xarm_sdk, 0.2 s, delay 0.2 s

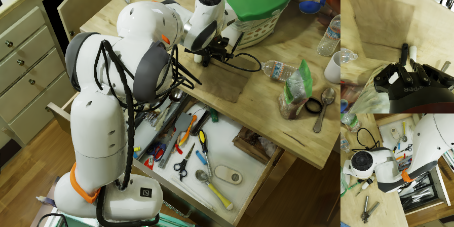R 668 -77 67, 30 0 -95, -3 100 -1, 36. Camera -185 -219 1032, 48 17 -86, 33 -94 0
arm.set_servo_cartesian([667.7, -76.6, 67.0, -179.3, 17.7, -178.3])
arm.set_gripper_position(343)

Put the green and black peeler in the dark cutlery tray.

arm.set_servo_cartesian([675.7, -76.7, 67.4, -179.8, 16.9, -178.2])
arm.set_gripper_position(342)
